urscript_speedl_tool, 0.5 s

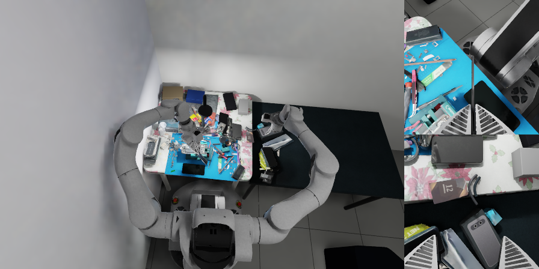R 434 1242 741, -5 95 31, 22 -29 93, 80. L -12 1219 558, 27 91 -30, -72 -2 -69, 2. Camera 1399, 1 87 48, 100 -1 0

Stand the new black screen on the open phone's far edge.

speedl(in_tool([0.000, 0.000, 0.000, 0.00, 0.00, 0.00]), a=5) # right
rq_move(82) # right
speedl(in_tool([-0.088, -0.030, -0.015, 0.20, 0.12, -0.65]), a=5) # left
rq_move(255) # left
